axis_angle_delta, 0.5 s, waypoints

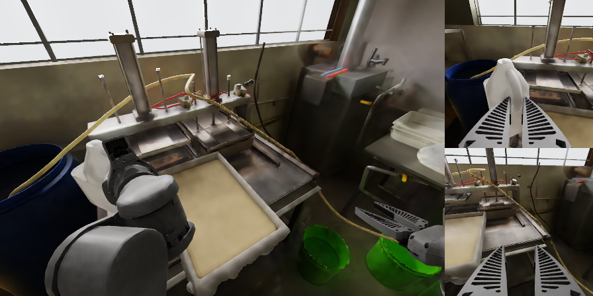R 360 -396 268, 87 23 -43, 26 -97 0, 59. L 416 297 379, 70 58 -42, 64 -77 0, 23. Base. Camera 53 25 712, 81 0 -59, 0 -100 0

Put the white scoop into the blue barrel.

right position: 0.0 0.0 0.0; rotation: -0.61 -0.69 -0.40 0.2; gripper: 6.0
left position: 2.4 1.7 0.2; rotation: 0.99 -0.02 0.15 4.5; gripper: 0.0
